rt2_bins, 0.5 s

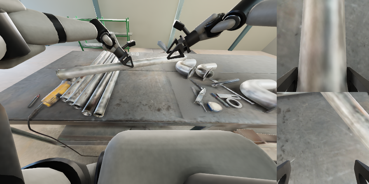R 518 -119 301, 19 69 -70, 97 -22 5, 75. L 579 105 208, 19 -59 -79, -91 -40 8, 57. Base. Camera 64 59 462, 70 -2 -72, 0 -100 2

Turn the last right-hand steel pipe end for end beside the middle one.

0 124 121 131 128 127 120 40 156 149 121 121 136 201 211 128 128 128
